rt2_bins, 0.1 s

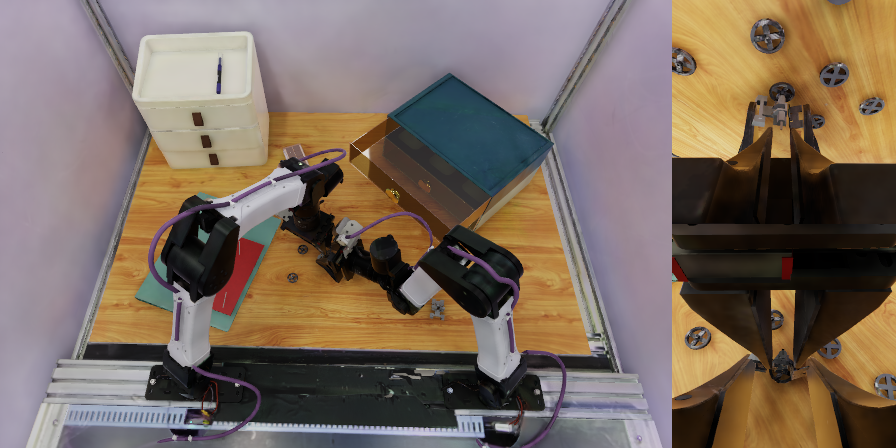R 295 47 34, 49 84 -22, 87 -50 1, 45. L 303 55 56, 2 1 -100, 86 -50 1, 13. Camera -164 1 957, 51 2 -86, 3 -100 -1

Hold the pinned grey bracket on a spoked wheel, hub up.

0 128 128 128 128 128 128 139 129 129 133 128 128 128 219
